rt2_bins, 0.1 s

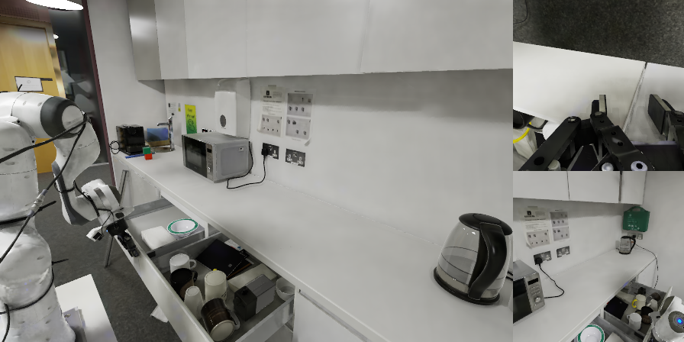R 314 222 -90, 25 -35 -90, 0 93 -36, 46. Camera 82 -775 580, 64 70 -31, 74 -67 2

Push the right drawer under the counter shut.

0 148 128 128 129 121 130 122
